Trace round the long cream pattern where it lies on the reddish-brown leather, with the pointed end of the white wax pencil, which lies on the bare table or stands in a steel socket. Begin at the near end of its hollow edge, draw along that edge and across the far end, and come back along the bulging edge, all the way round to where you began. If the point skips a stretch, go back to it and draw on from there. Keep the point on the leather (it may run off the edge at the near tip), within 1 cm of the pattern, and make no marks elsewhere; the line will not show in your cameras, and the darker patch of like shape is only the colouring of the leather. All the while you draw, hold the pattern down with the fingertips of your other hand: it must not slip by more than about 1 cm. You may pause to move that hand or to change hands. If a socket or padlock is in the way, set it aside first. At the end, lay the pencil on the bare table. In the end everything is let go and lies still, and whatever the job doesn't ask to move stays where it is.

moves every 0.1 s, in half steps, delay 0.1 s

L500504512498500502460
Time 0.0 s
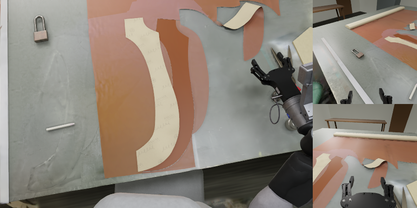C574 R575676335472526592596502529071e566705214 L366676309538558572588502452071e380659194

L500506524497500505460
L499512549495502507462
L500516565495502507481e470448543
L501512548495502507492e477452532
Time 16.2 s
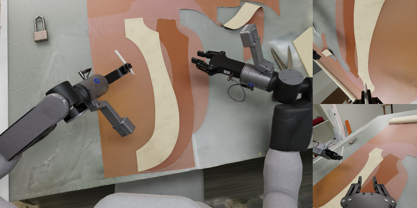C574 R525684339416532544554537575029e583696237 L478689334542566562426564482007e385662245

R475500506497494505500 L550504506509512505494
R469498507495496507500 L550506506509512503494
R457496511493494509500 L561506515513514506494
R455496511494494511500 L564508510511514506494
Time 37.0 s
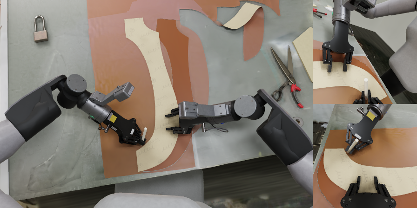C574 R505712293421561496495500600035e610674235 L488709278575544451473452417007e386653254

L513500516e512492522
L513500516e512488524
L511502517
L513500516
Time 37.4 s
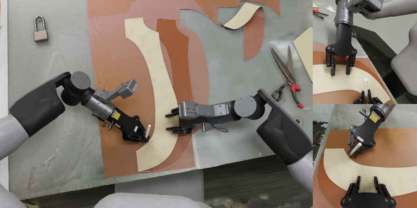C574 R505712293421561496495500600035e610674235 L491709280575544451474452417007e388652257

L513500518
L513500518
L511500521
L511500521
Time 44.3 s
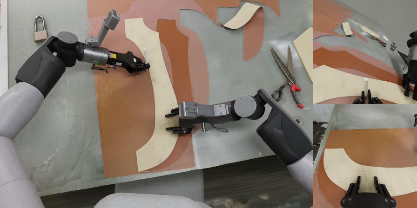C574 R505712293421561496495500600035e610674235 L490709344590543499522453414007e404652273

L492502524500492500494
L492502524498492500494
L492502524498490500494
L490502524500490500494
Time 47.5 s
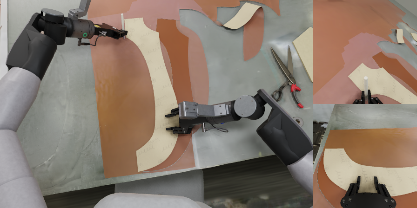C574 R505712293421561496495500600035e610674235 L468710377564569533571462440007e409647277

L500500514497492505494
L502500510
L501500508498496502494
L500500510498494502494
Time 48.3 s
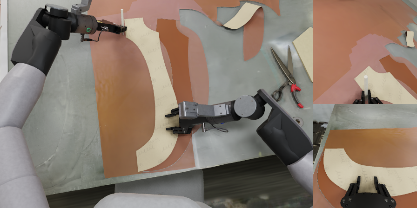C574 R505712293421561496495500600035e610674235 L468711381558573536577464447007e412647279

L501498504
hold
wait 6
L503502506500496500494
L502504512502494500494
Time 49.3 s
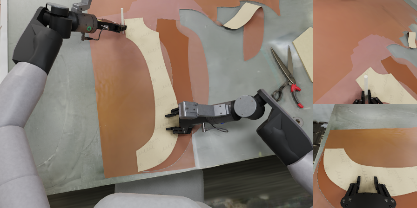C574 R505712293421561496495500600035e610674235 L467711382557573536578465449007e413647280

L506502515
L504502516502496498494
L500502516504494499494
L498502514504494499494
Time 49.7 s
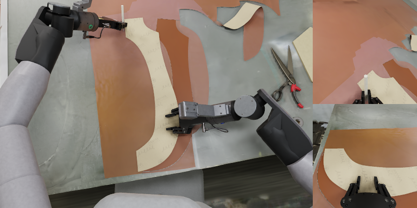C574 R505712293421561496495500600035e610674235 L468711385556573539580465451007e415647280

L502502512502494500494
L502502514500492500494
L500502514500490498494
L500502512500490498494
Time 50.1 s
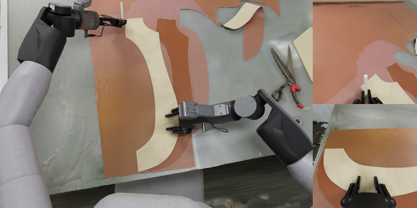C574 R505712293421561496495500600035e610674235 L467711388553572544583466455007e416648281

L500504510500490500494
L502502510500490500494
L504502510498490498494
L504504510498490498494
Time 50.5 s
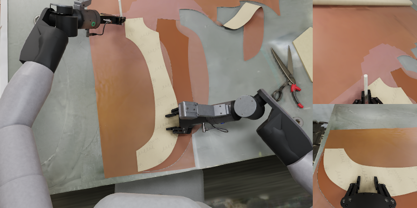C574 R505712293421561496495500600035e610674235 L466711390550572547586466461007e416649281

L502502512500492498494
L500502512500492498494
L498502512500490500494
L500502512500492500494
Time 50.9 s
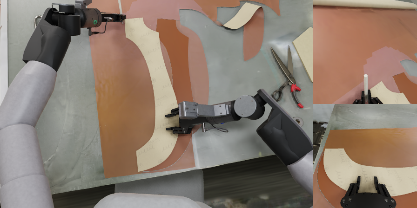C574 R505712293421561496495500600035e610674235 L466711393547573550588466468007e418650281

L502502512500494500494
L502502512500492498494
L500502512502494500494
L500502512502496500494
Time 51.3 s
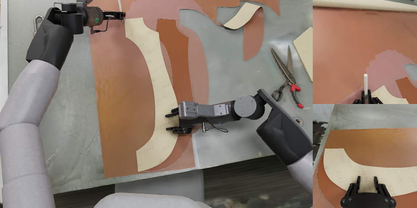C574 R505712293421561496495500600035e610674235 L466711395545573552589466471007e420650282

L502502510
L502502510500496500494
L501502508
L501502504
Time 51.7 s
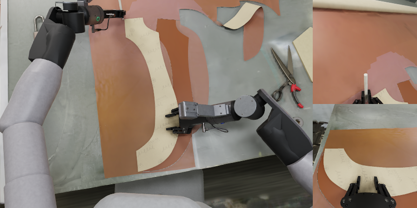C574 R505712293421561496495500600035e610674235 L466711397544572554590466473007e422650283

hold
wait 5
L502496500510498511494
L502490502520494523494
L512492496522496525494
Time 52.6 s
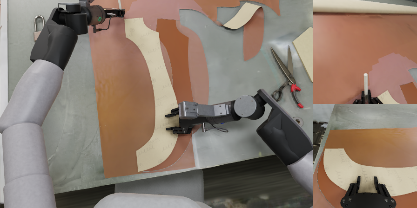C574 R505712293421561496495500600035e610674235 L464710398534572560594477474007e420651282

L516492496524496525494
L513496494524494527494
L513498492522496527494
L513500492522496527494
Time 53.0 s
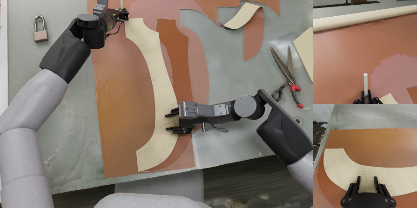C574 R505712293421561496495500600035e610674235 L466709398520566572597497477007e417655279

L511500492524494527494
L515502492522496527494
L517504491522496527494
L513502494524496527494e524532496
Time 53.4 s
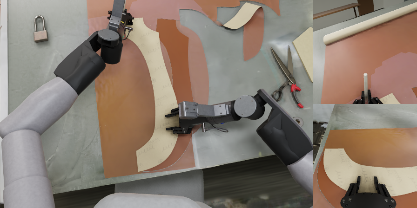C574 R505712293421561496495500600035e610674235 L466708398503554584596521483007e418658278

L515504492522496527494e528534496
L515508490522494525494
L513506492522494527494
L507514495511496517494
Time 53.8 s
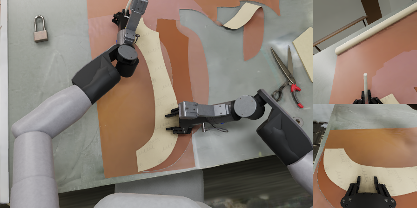C574 R505712293421561496495500600035e610674235 L468708396488535593589544495007e424664278

L506514497
L504504501
L512504502500502500494
L520502501
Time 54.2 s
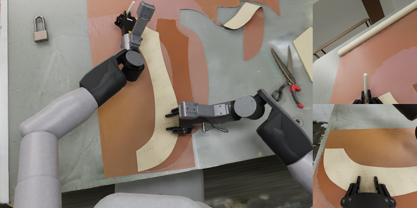C574 R505712293421561496495500600035e610674235 L469709396487534593589546496007e427665278

L524502500500504500494
L526502500
L524504500498506500494
L527502502498506498494
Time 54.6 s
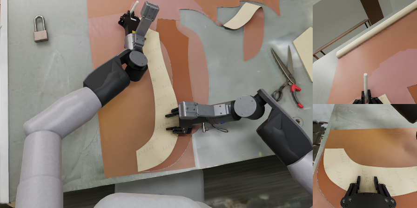C574 R505712293421561496495500600035e610674235 L473709397488533593589546495007e429665279

L526502500498506500494
L528502500500506500494
L526502500500508500494
L524502500498508500494
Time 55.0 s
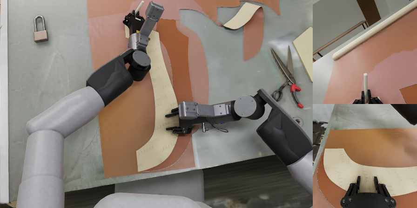C574 R505712293421561496495500600035e610674235 L478709397492533594588546491007e431665279

L524502500498508500494
L526502500500508500494
L526502500500508500494
L524504500498510500494
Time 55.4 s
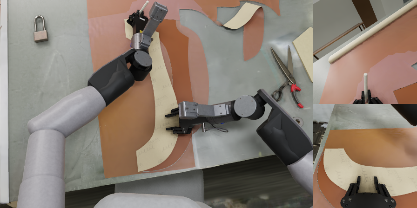C574 R505712293421561496495500600035e610674235 L482709397496533594588546487007e432665280

L526502500498512500494
L524502500500510500494e501508496
L520502499500510500494e501508496
L514504498498506498494
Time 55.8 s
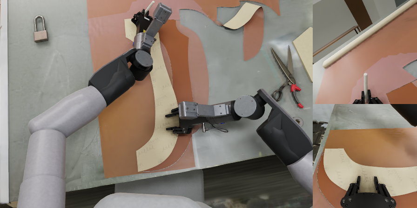C574 R505712293421561496495500600035e610674235 L486709398503533594587546481007e432665280

L512502498498506498494
L513502494498506500494
L510502488500506500494
L506502487500506500494
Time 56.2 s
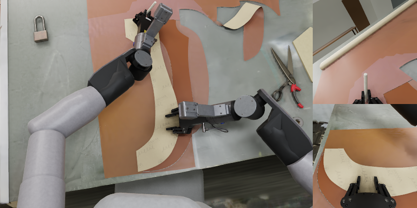C574 R505712293421561496495500600035e610674235 L488709397506534594586546478007e431665279

L500502486500506500494
L498502488498506500494
L500502488498506500494
L502502488500506500494
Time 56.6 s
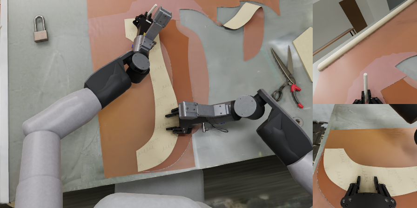C574 R505712293421561496495500600035e610674235 L488709394510534594585545474007e428665279

L502502490
L503502493
L503502495
hold
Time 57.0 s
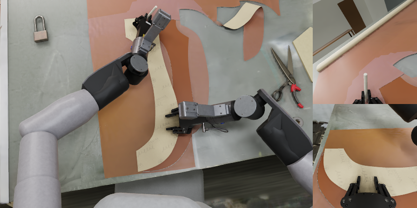C574 R505712293421561496495500600035e610674235 L488709393511534594585545473007e426665278

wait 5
L500504500
L500504500
L500504500
L498506500
L498506500
L500506498
L500506498
L498506498
L498506498
L500504498
L500504500
L500506498
L501504492498502500494
L502500486498506500494
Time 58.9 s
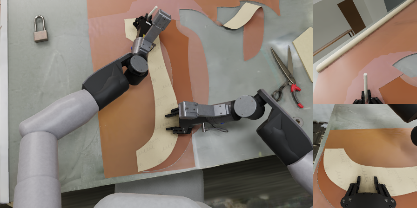C574 R505712293421561496495500600035e610674235 L489709393512533594585546473007e426665278

L507502479498508500494
L512502474500508500494
L518502473500508500494
L520502473500508500494
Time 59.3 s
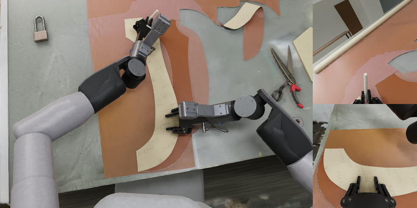C574 R505712293421561496495500600035e610674235 L490709389516534593583546469007e422665277

L523502476500508500494
L525502480498510500494
L527502482498512500494
L527500482500514500494
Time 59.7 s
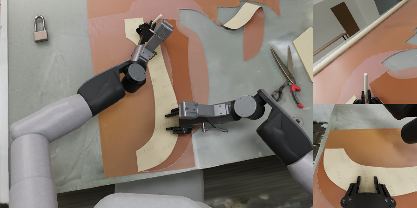C574 R505712293421561496495500600035e610674235 L494709385522534592581546464007e420665276

L530500483500516500494
L528500485498518500494
L536500482498524498494
L541500477500528498494e487500494
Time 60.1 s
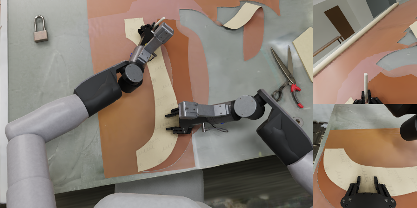C574 R505712293421561496495500600035e610674235 L496709384530534589577546457007e418664276

L531500481500526500494e485500494
L518500487500522498494
L518500487498522500494
L513500490500518500494
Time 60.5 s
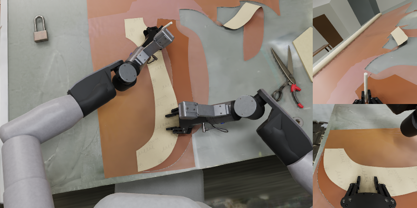C574 R505712293421561496495500600035e610674235 L503709380546534582568546443007e415663275

L508500489500516500494
L504500487500516502494
L501500484500520502494
L499500480500522500494
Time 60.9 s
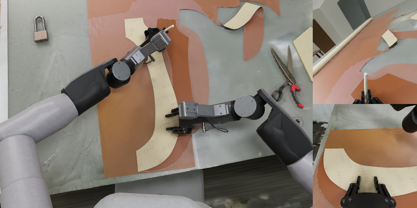C574 R505712293421561496495500600035e610674235 L504709378556534576561546435007e413661275

L497500478500522500494
L497500478500524502494
L498502476500524502494
L498500474500522502494
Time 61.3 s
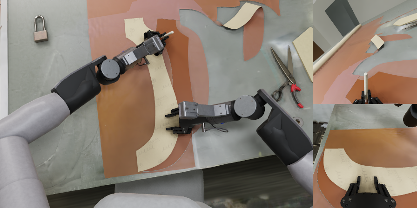C574 R505712293421561496495500600035e610674235 L505709372570534563547545424007e409659273

L498500474500518502494
L500500474500516502494e488506490
L502500473500512502494e488508488
L504500471500508498494
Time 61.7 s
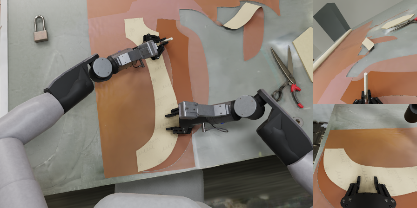C574 R505712293421561496495500600035e610674235 L505709367575535556538546420007e407658272

L506500471
L506500471
L506500471
L506500471
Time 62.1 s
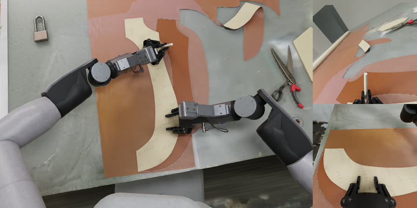C574 R505712293421561496495500600035e610674235 L505709362577534554537545419007e404659270

L508500472500498502494
L508500472
L510500470500498500494
L508500472
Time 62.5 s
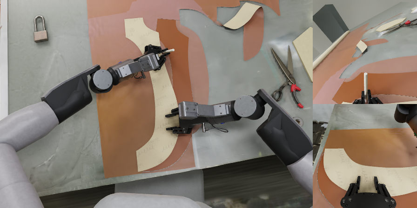C574 R505712293421561496495500600035e610674235 L506709357576534555538546419007e402659268

L508500470500498500494
L508500472
L510500472500498500494
L508500472e492514485
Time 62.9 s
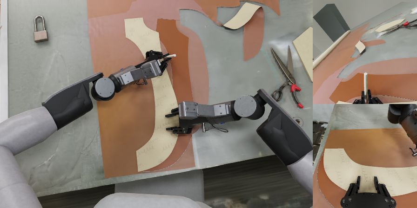C574 R505712293421561496495500600035e610674235 L508709352574534557540545421007e399659266

L510500470500498500494e492514485
L508500472
L507500481
L506500485500498500494
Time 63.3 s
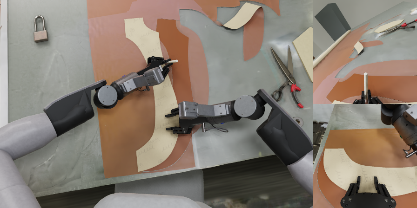C574 R505712293421561496495500600035e610674235 L509709348574534558541545421007e398661264

L506500485
L505500483
L504500487
L504500487
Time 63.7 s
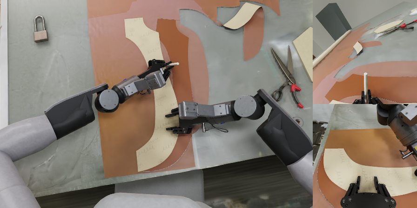C574 R505712293421561496495500600035e610674235 L510709345573534559543545422007e398661263

L504500485500498502494
L504500487
L505500491
L503500495
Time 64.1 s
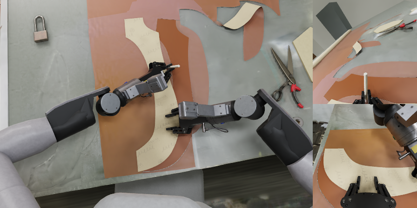C574 R505712293421561496495500600035e610674235 L510709343572534560543546422007e397662263

hold
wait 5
L500494500
L500490500
R504492499 L498486502
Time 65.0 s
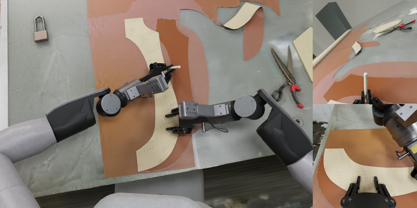C574 R505712293421561496495500600035e611673235 L511709342572535560542546422007e397661263

R508480499 L499482504
R536474494 L499484506
R558472493 L499484508
R548486495 L498486510
